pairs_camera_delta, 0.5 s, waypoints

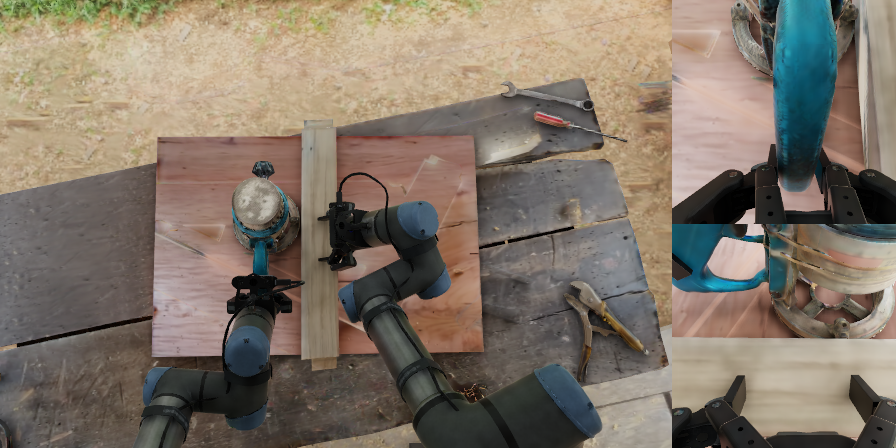R -35 36 1413, -65 15 74, -2 -98 17, 88. L -160 152 1365, -2 -24 97, 100 -1 2, 31. Camera 1457, 0 -17 -98

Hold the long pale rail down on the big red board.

R: position x=+0 y=+0 z=+0 rotation rx=-0.1 ry=+0.2 rz=+0.1 | L: position x=+1 y=-16 z=+2 rotation rx=+0.0 ry=+0.2 rz=-0.1 grip=-11
